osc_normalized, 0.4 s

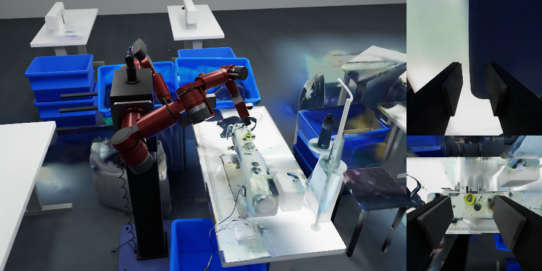R 518 -151 331, 40 0 -91, 0 -100 0, 49. L 399 418 18, 4 0 -100, 100 6 4, 27. Camera 116 -1555 1228, 11 82 -56, 99 -14 0

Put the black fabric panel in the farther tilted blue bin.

[0.000, 0.000, 0.000, 0.000, 0.000, 0.000, -0.23, 0.002, 0.000, -0.014, 0.000, 0.000, 0.000, 0.33]
